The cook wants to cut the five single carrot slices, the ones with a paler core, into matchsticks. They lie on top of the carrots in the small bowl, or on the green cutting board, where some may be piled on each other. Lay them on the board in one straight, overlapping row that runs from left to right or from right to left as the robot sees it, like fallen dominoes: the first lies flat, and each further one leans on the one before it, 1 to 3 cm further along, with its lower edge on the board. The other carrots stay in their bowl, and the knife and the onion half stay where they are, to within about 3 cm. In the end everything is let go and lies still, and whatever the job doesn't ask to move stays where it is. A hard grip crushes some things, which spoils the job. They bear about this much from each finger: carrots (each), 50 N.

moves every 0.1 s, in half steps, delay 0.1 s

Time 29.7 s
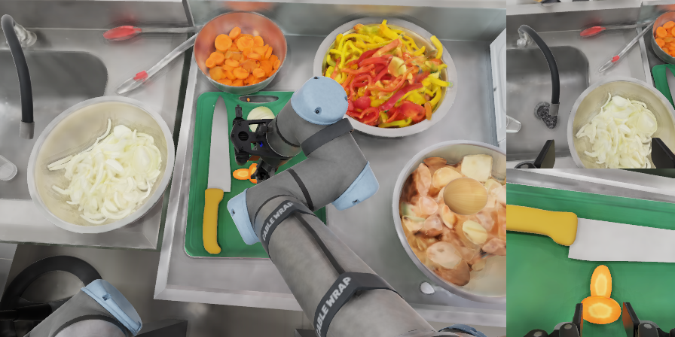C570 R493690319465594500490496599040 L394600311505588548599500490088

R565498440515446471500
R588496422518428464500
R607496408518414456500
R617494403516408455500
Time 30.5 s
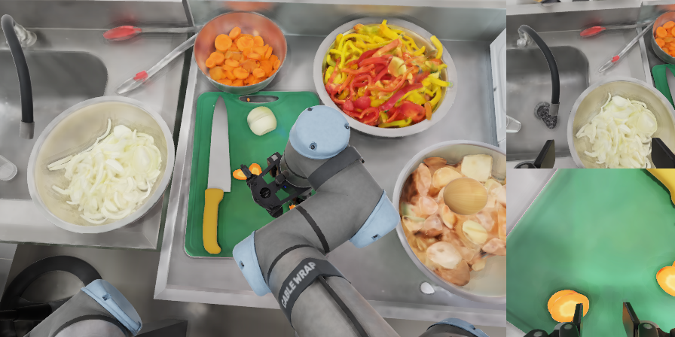C570 R514689301494600499434497575040 L394600311505588548599500490088

R536500476502474487500
R519500486500486493500
R510502492501494496500
R505502496
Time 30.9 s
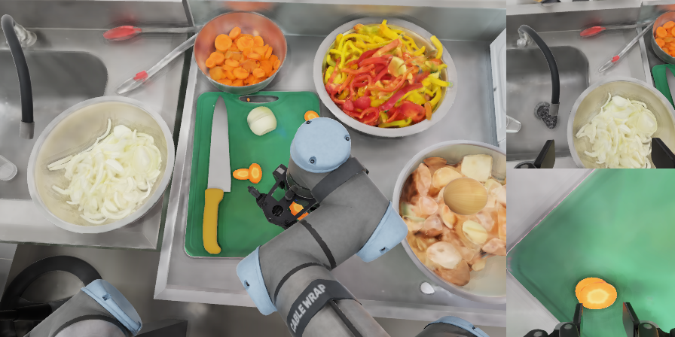C570 R518689298499600500426500568040 L394600311505588548599500490088

R504502498
hold
hold
hold
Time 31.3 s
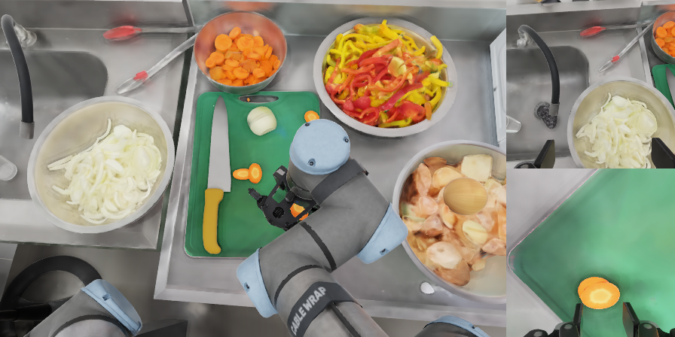C570 R519689298500600500426500567040 L394600311505588548599500490088

hold
hold
R500512500499500502513
R500524500499500502513
R500534500499500502513
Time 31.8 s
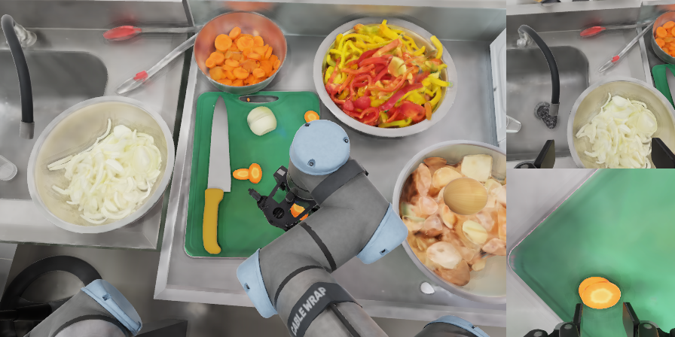C570 R519690298500600500426500567040 L394600311505588548599500490088

R498532499499500502513
R498536499500500500505
R498536499
R498532499
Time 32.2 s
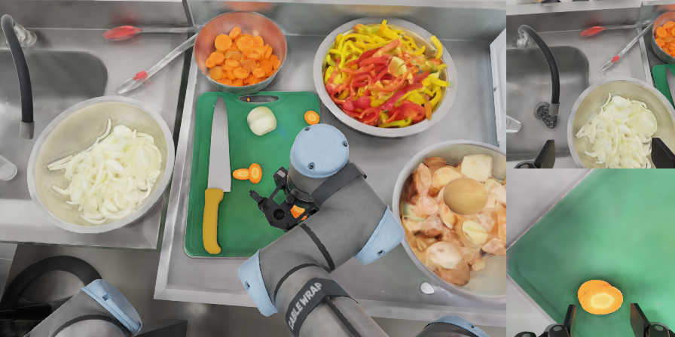C570 R519694298500600500426500567054 L394600311505588548599500490088

R498532499
R500530500
R500526500
R500522500
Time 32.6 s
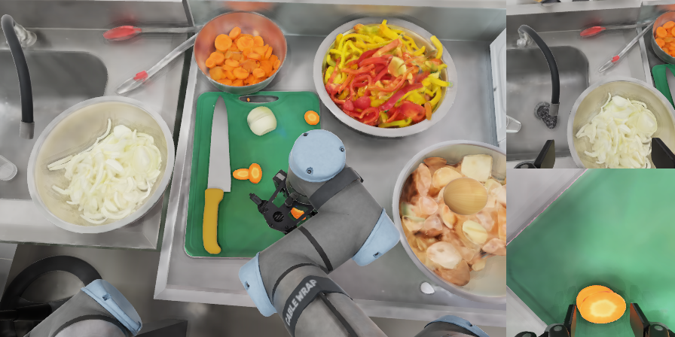C570 R519697298500600500426500567053 L394600311505588548599500490088

R500516500
R500512500
R500508500
R500506500
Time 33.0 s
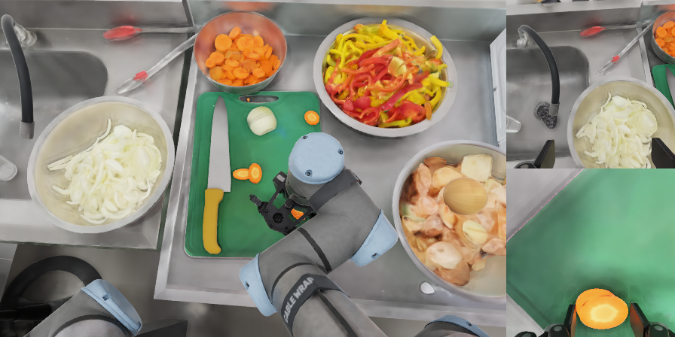C570 R519699298500600500426500567053 L394600311505588548599500490088

R500504500500500500468
R500502500500500500468
R500502500500500500469
hold
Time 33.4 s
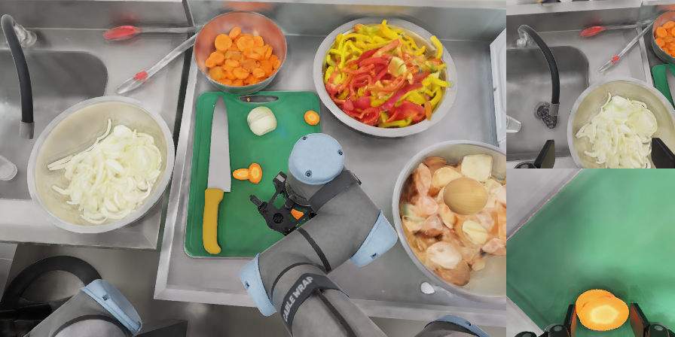C570 R519699298500600500426500567044 L394600311505588548599500490088

R500500500500500500478
R500500500500500500478
R500498500500500500478
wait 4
R499492502
R499488502
R499476502
R499466502
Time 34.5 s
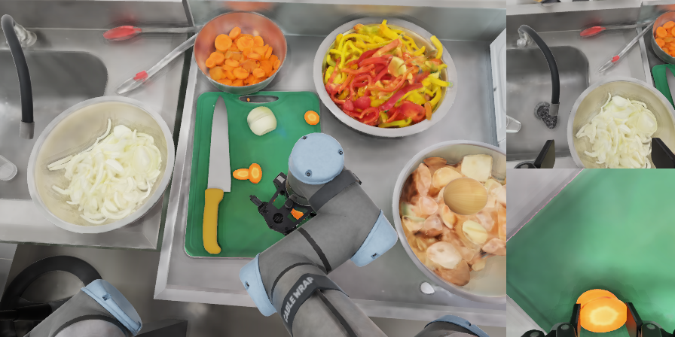C570 R519699298500600500426500567044 L394600311505588548599500490088

R499458502
R499454502
R500464500
R500476500
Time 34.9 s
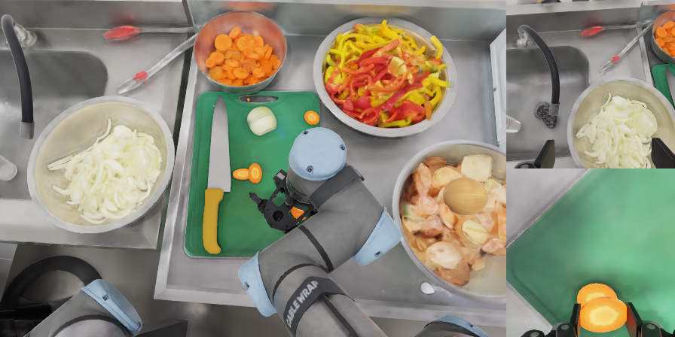C570 R519694298500600500426500567044 L394600311505588548599500490088

R500486500
R500494500
hold
hold
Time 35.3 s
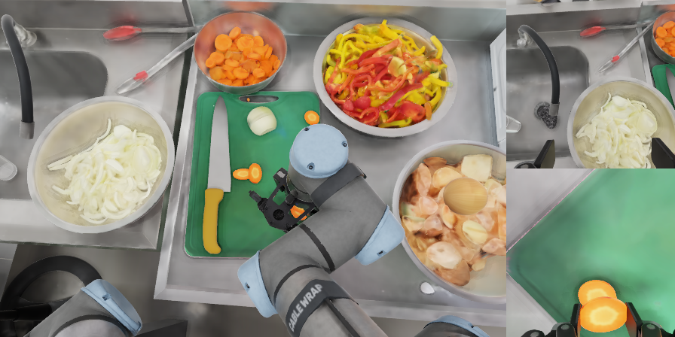C570 R519692298500600500426500567044 L394600311505588548599500490088

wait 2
R498500503499504502490
R490498510499514504490
R479498520498530511490
R466498532496550517490
R455498544494568523490
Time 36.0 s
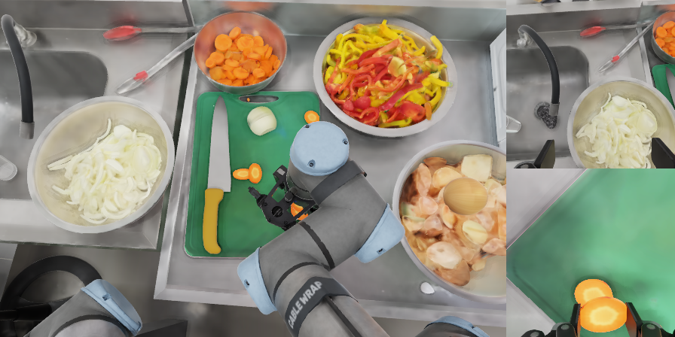C570 R517692299498600500431499572044 L394600311505588548599500490088

R447496556492584526490
R442494567488596531490
R440494573486600531490
R442492577485602533490
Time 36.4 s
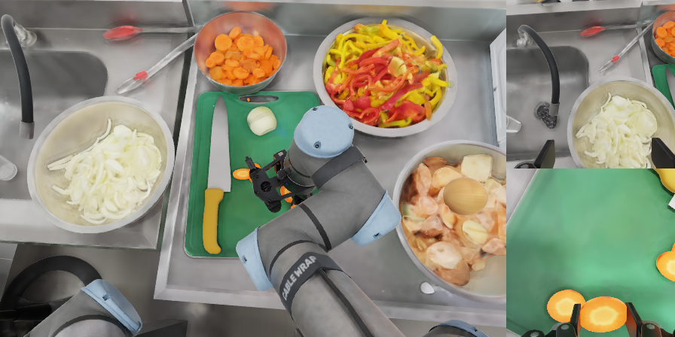C570 R511691306487599500461495592044 L394600311505588548599500490088

R448492576483596532490
R454494570482588529490
R464494560483574525490
R474496545486556520490
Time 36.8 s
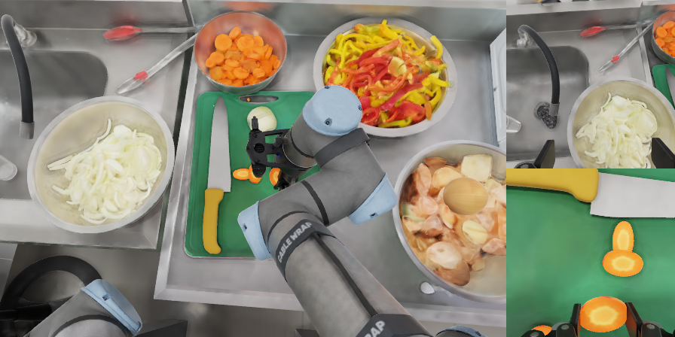C570 R505690315474597501500499600044 L394600311505588548599500490088

R482498529491536513490
R489500516494520508490
R494500508497510505490
R498502503498504503490
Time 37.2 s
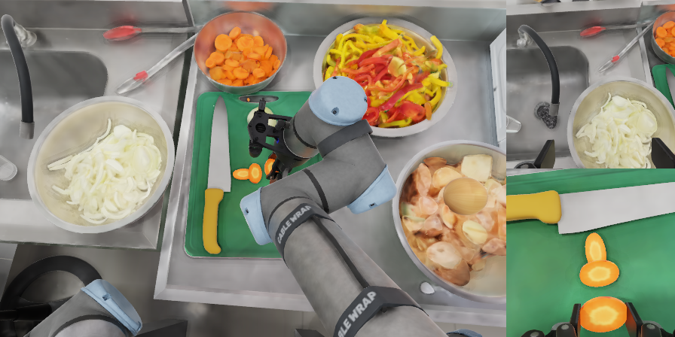C570 R503689319469595502514503599044 L394600311505588548599500490088

hold
hold
hold
hold
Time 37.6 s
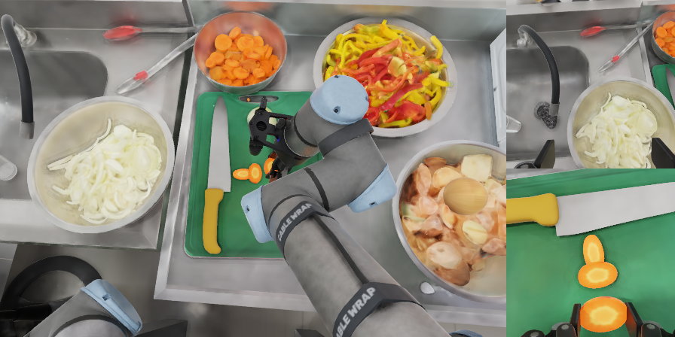C570 R503690319469595501515504599044 L394600311505588548599500490088

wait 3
R491508499
R483516500501498498490
R474524499501496498490
R470532498
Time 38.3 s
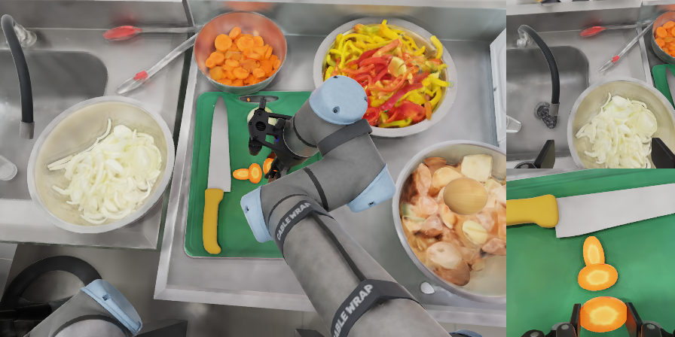C570 R501691319468595501514504599044 L394600311505588548599500490088

R477528499501496498490
R484532499
R491536499
R496530499
